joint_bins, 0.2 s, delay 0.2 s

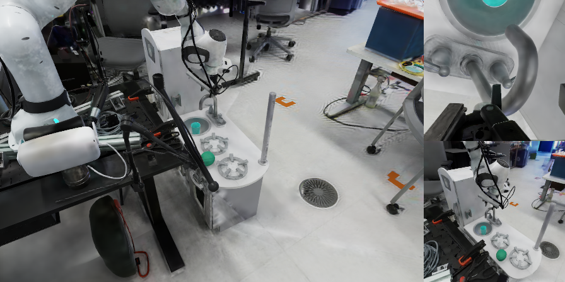R joints 5 55 7 -98 34 155 -46, 629 178 186, 2 36 -93, -42 85 32, 52. Camera 140 -883 886, 33 68 -66, 90 -44 0

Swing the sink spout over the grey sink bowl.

123 132 130 130 125 129 116 87
